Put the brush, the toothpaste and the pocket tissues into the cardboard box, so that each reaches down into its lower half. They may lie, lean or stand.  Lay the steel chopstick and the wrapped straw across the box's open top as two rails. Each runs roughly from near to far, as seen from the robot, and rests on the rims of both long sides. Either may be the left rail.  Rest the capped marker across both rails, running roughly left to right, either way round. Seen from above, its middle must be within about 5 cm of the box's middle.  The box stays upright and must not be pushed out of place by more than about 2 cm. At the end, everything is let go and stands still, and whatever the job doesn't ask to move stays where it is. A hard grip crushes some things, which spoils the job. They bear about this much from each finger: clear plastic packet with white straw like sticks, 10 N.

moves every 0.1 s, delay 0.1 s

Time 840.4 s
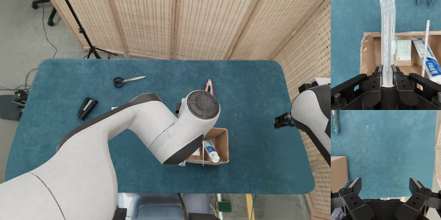C569 R609653289500600499600500492085e559549189 L520670282497600500600503491015e443553211

L510513503
L510510503
L510507503
L510505503
L510504503
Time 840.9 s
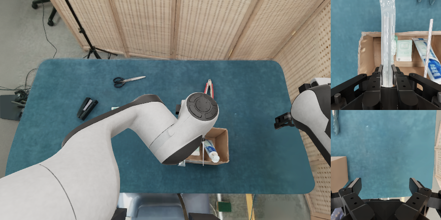C569 R609653289500600499600499492085e559549189 L520673282497600500600503492015e443553213

L508503502
L506502502
L504500502
L503499502
L502498502
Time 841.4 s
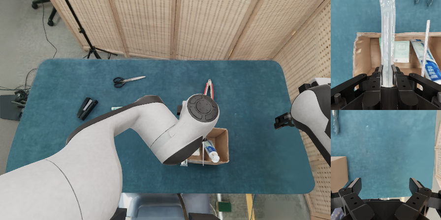C569 R609653289500600499600499492085e559549189 L522674282499600500600501492015e443554215

L501498501
hold
hold
hold
hold
L499500499500500500512
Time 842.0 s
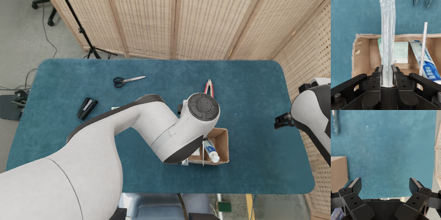C569 R609653289500600499600499492085e559549189 L523674283500600500600500493015e443554215

L499500499500500500512
L499500499500500500510
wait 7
L499493499
L499487499
L496470501500502500500
L493454503500504500500
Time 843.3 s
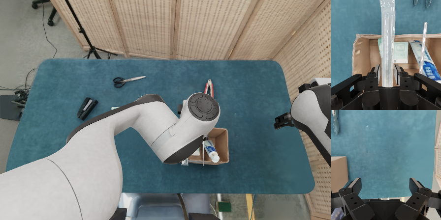C569 R609653289500600499600499492085e559549189 L523673283499600500600501493027e443553214

L483454511500509500500
L472461519500514500500
L463478524500518500500
L459492526499520499500
L459503525498521499500
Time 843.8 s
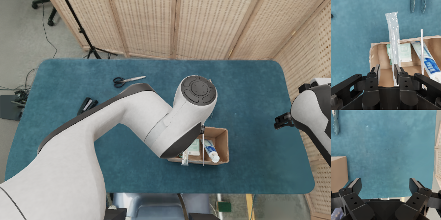C569 R609653289500600499600499492085e559549189 L516661289499600502598502479027e442551207

L459510523497522499500
L461514522498522499500
L464516522499522498500
L466518524499522498500
L467520525500523498500
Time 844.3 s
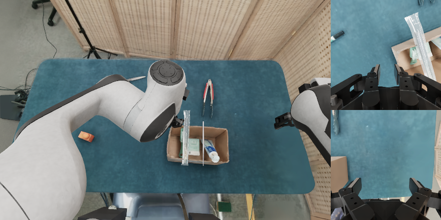C569 R609653289500600499600499492085e559549189 L501664298498600500589502454027e439551209

L467521527500523498500
L466523528500523498500
L465523529501523499500
L465524529501523499500
L466524529501523499500
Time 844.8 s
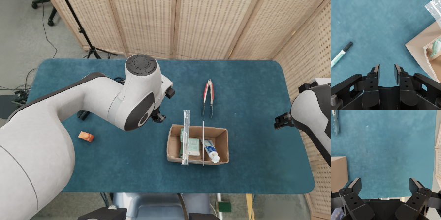C569 R609653289500600499600499492085e559549189 L488671307499600499573500432027e437553215

L466523529501523499500
L466523529501523499500
L466522531501523499500
L467522532501523499515
L468521534501523499515
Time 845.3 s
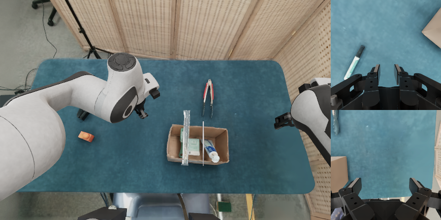C569 R609653289500600499600499492085e559549189 L474679315499600499552500415028e433555223

L468521534501523498513
L468521535501523498500
L468521534501523498500
L470520533501521499500
L478517528501517499500
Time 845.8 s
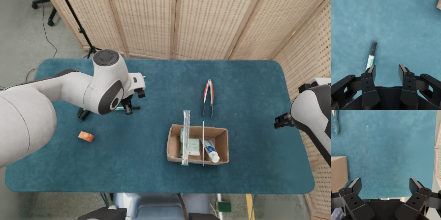C569 R609653289500600499600499492085e559549189 L461686324499600499527499404042e429558231

L482514525501514499500
L486512523501513499500
L487509521501511499500
L488508520502510499500
L489507518502508499500
